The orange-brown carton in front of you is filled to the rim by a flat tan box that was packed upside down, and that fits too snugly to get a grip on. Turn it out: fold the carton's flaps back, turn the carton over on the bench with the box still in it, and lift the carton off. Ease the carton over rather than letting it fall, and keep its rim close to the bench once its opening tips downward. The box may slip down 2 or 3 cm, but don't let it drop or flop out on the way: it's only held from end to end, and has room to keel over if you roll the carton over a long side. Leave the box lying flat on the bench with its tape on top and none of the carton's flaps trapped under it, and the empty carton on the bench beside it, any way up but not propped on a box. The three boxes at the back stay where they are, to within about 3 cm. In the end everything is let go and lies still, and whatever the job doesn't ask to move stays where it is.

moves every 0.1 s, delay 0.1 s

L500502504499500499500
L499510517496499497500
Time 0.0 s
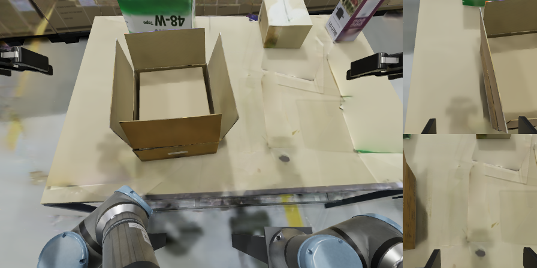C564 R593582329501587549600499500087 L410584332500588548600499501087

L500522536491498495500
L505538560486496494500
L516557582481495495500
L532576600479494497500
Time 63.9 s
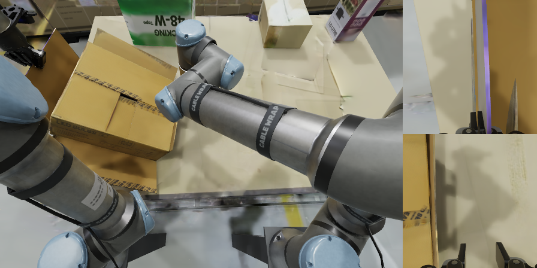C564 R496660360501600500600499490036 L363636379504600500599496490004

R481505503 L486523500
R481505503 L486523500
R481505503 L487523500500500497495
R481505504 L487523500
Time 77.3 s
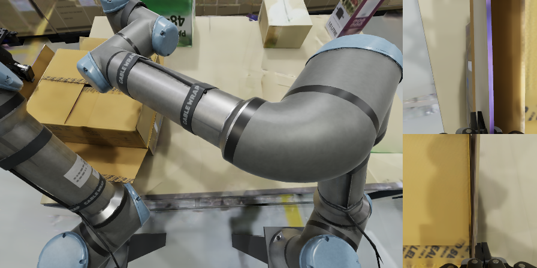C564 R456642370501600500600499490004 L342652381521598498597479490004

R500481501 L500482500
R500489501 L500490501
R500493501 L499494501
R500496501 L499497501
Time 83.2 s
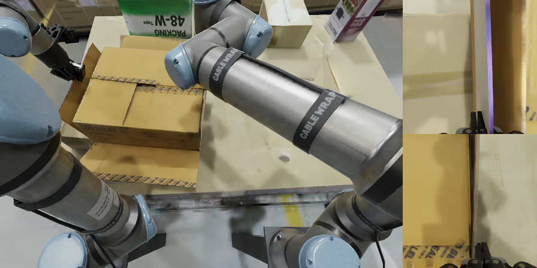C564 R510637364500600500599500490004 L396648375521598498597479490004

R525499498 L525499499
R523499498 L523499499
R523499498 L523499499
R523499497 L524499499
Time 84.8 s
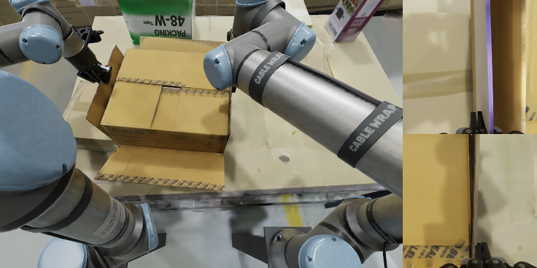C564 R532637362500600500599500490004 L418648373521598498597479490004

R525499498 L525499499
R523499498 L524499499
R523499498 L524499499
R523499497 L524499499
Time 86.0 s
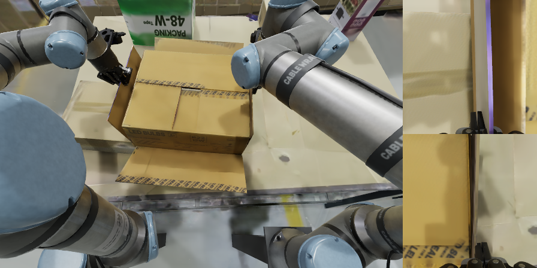C564 R550637360500600500599500490004 L435648371521598498597479490004

R524499497 L524499498
R524499497 L525499498
R525499497 L525499498
R525499498 L525499499
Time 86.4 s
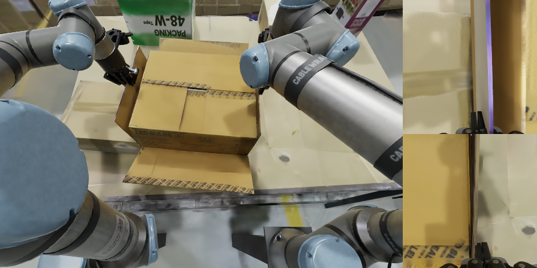C564 R555637360500600500599500490004 L441648371521598498597479490004

R525499498 L525500499
R523499498 L524500499
R523501498 L523501499
R523502498 L523503498
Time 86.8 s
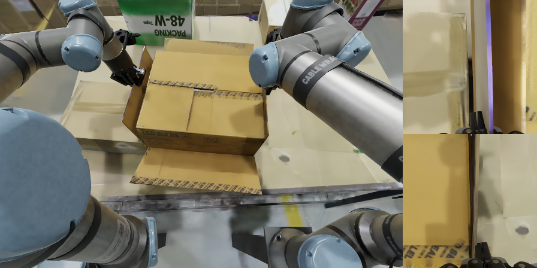C564 R562637359500600500599500490004 L448648370521598498597479490004

R523504498 L524504498
R523505497 L524505498
R523505497 L524506498
R524506497 L524506499
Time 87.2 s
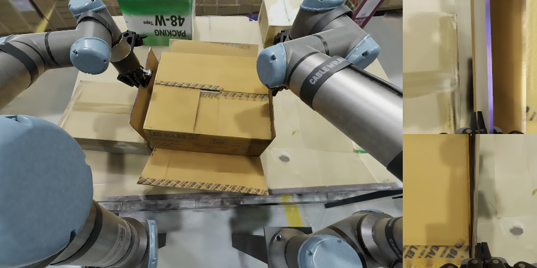C564 R568638359500600500599500490004 L453649369521598498597479490004

R519504498 L520505499
R516508498 L517509499
R514512499 L515513499
R513515499 L514517499
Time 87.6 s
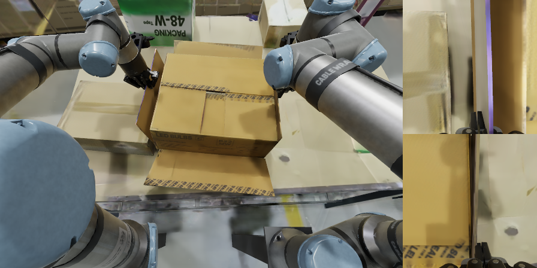C564 R572640358500600500599500490004 L457650369521598498597479490004

R513518499 L514520499
R513520499 L514521499
R510518499 L511518500
R508519499 L509519500
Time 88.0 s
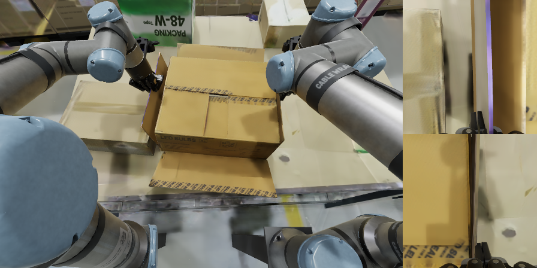C564 R575644358500600500599500490004 L461654369521598498597479490004

R506520499 L507520500
R505522499 L506522500
R504523499 L505523500
R504524499 L505524500
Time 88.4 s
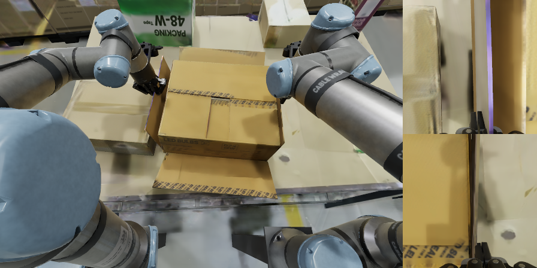C564 R577648358500600500599500490004 L462659369521598498597479490004

R503524500 L504525500
R502524500 L503525500
R501525500 L502525500
R501525500 L502525500
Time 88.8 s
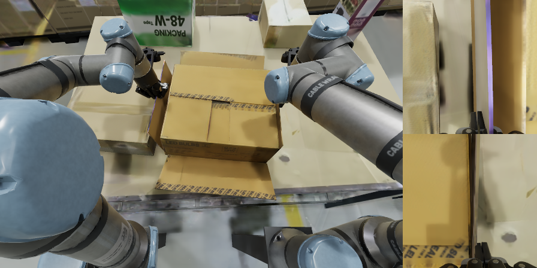C564 R578654358500600500599500490004 L463665368521598498597479490004

R500525500 L501525500
R500525499 L501525500
R500525499 L501525500
R500522499 L501522500
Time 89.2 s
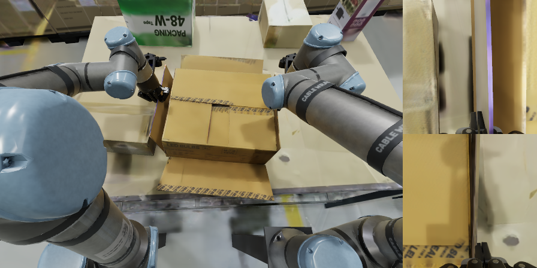C564 R578660358500600500599500490004 L463671368521598498597479490004

R500522500 L501522500
R500521500 L501522500
R500521500 L501522500
R500520500 L501521500
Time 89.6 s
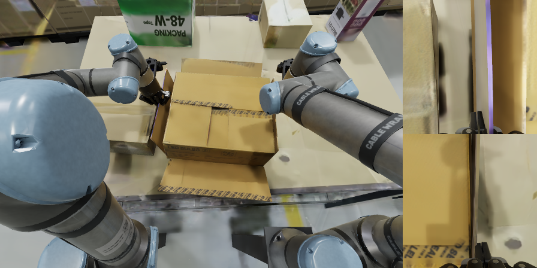C564 R578666357500600500599500490004 L463676368521598498597479490004

R500519500 L501520500
R500517500 L500518500
R499516500 L500516500
R499514500 L500515500
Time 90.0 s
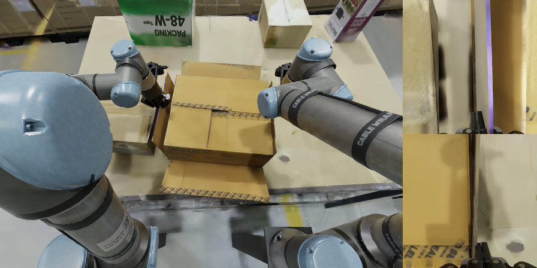C564 R578670357500600500600500490004 L463681368521598498597479490004

R499513500 L500513501
R499511500 L500512501
R499510500 L500511501
R499509499 L501510500
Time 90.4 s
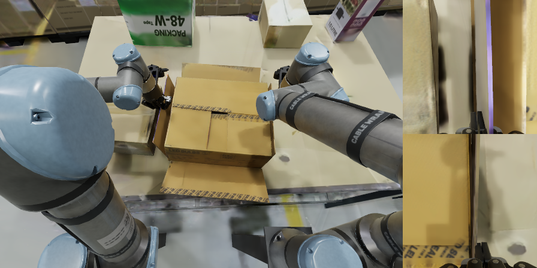C564 R578673357500600500599500490004 L463684368521598498597479490004

R500508499 L501509500
R500508499 L501508500
R499507500 L500508500
R499507500 L500507500
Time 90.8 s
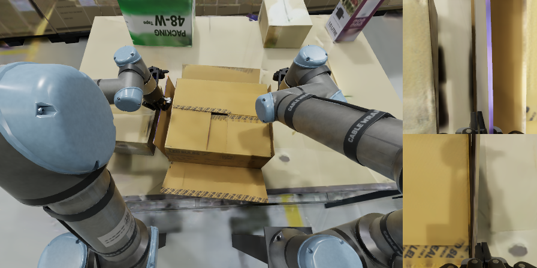C564 R578675357500600500599500490004 L463686368521598498597479490004

R499506500 L500506500
R499505500 L500506500
R499505500 L500505500
R499504500 L500505500
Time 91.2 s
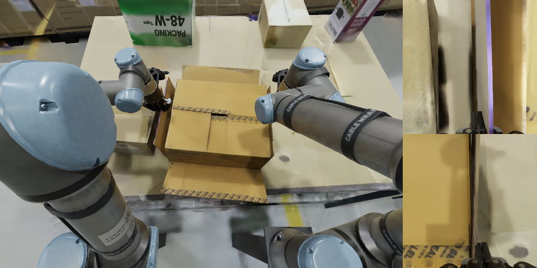C564 R578677357500600500599500490004 L463687368521598498597479490004

R499504500 L500505501
R499504500 L500505501
R499504500 L500504501
R499504500 L500504500
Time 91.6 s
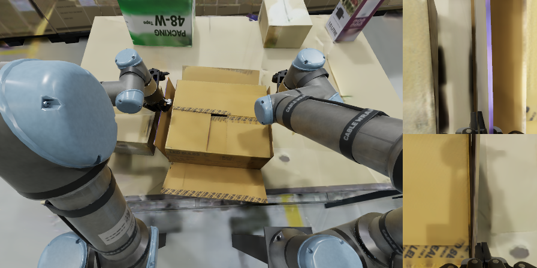C564 R578678357500600500599500490004 L463689368521598498597479490004

R499504500 L500504500
R499504500 L500505500
R499504500 L500505500
R499503500 L500504500
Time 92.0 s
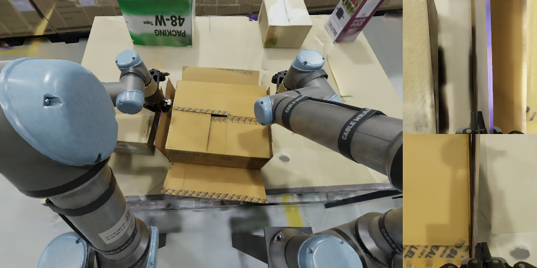C564 R578679357500600500599500490004 L463689368521598498597479490004

R499503500 L500503500
L500502500
hold
hold
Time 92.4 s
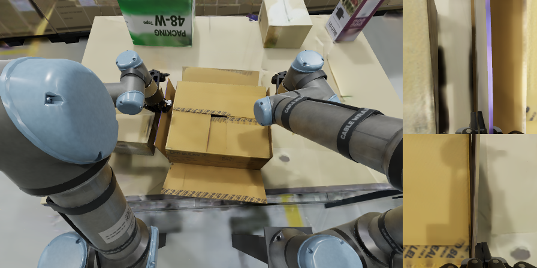C564 R578680357500600500599500490004 L463690368521598498597479490004

R499500500500500500528 L500501500500500500527
R499500500500500500528 L500500500500500500527
R499500500500500500528 L501500500500500500527
R500500500500500500528 L501500500500500500527
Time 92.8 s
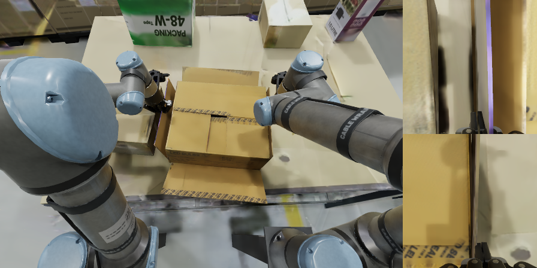C564 R578680357500600500599500490015 L463690368521598498597479490017

R500500500500500500517 L501500500500500500514
hold
hold
hold
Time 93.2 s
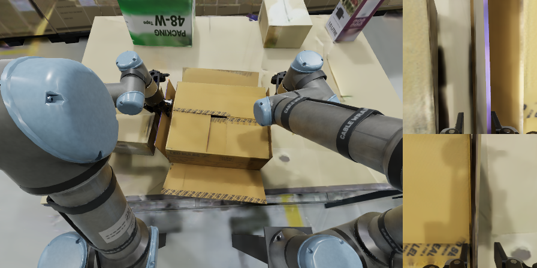C564 R578680357500600500599500490032 L464690368521598498597479490031

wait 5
R500493500 L499493501
R500486500 L499486501
R500469500 L499470501
R500454501 L499454501
R500441501 L499442500
R500433501 L499433500
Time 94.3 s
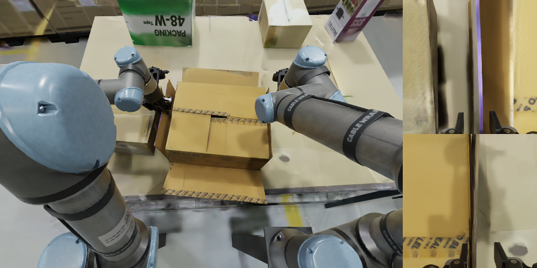C564 R578672357500600500599500490032 L464683368521598498597479490031

R500429501 L499430500
R500428501 L499428500
R500438501 L500438500
R500448501 L500448500
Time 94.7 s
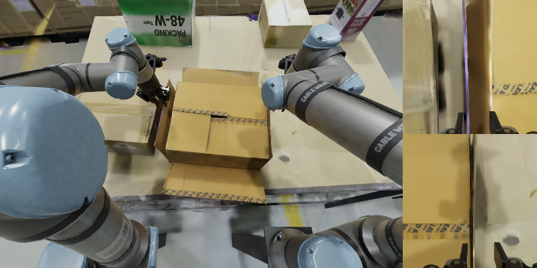C564 R578658357500600500599500490032 L464669369521598498597479490031

R500464501 L500465499
R500477501 L500478499
R500487501 L500488499
R500492501 L499493500
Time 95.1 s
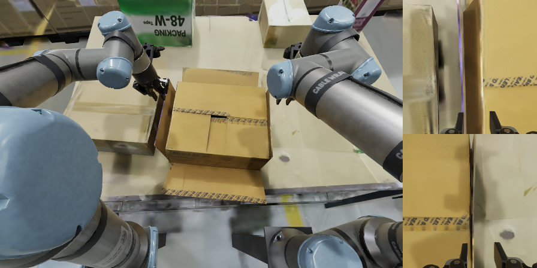C564 R578648357500600500599500490032 L464659368521598498597479490031

R500496501 L499496500
L499498500
hold
hold
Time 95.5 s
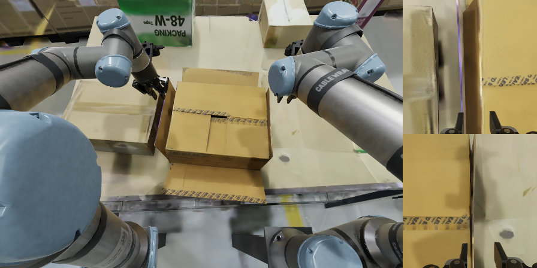C564 R578647357500600500599500490032 L464658368521598498597479490031

R500502500
R500502500
R500502500
R500502499
R501502499
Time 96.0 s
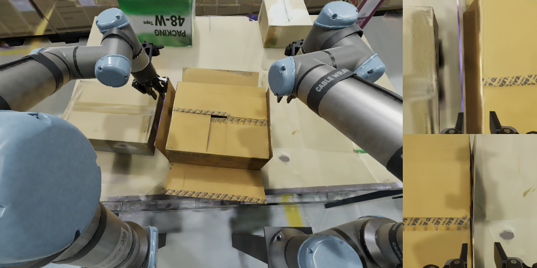C564 R578647358500600500599500490032 L463657369521598498597479490031

hold
hold
hold
hold
